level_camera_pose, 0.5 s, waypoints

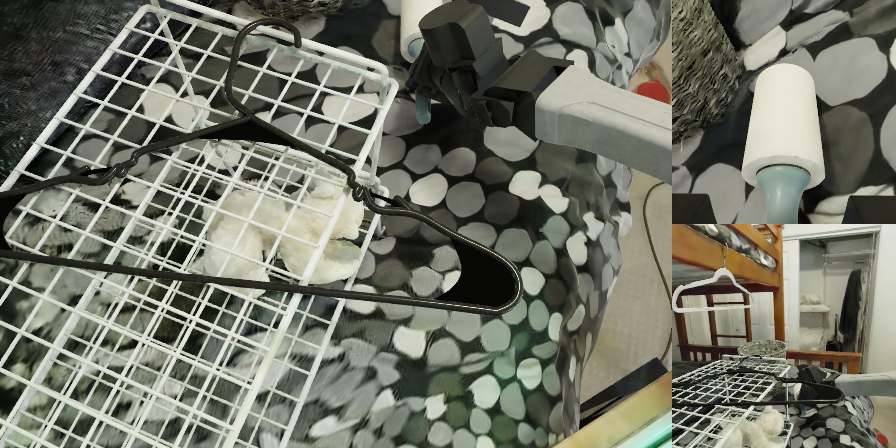R 118 689 549, -13 54 83, 93 36 -9, 20. Camera 1074, 0 91 42, 100 0 0
R529672387487554583593536491020

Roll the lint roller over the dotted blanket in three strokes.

R530671388487553584592537491000
